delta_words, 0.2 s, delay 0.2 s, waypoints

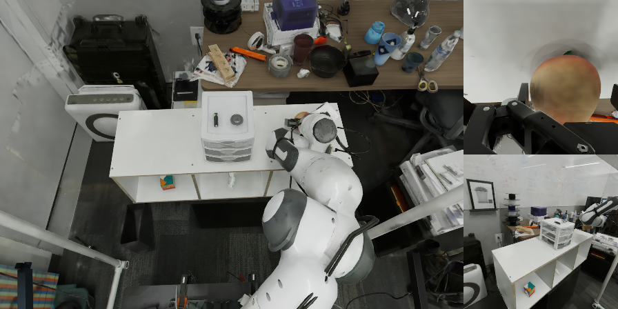R 277 978 644, 5 80 60, -100 0 8, 88. Camera 1315, 0 89 46, 100 0 0

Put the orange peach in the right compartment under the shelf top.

R right 6 down 10 away 11 tipaway 0 close 1
